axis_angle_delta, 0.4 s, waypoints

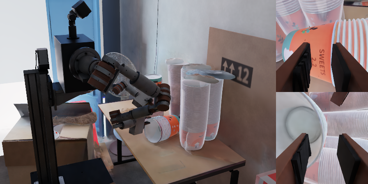R 365 -152 178, 87 45 -21, 20 6 98, 30. L 466 -36 189, 55 -69 -48, -83 -54 -17, 20. Camera -334 -1717 992, 35 87 -34, 93 -37 0

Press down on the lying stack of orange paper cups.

right position: 0.0 0.0 0.0; gripper: 3.0
left position: 6.5 -4.0 1.9; rotation: -0.09 0.72 0.69 13.1; gripper: 1.8
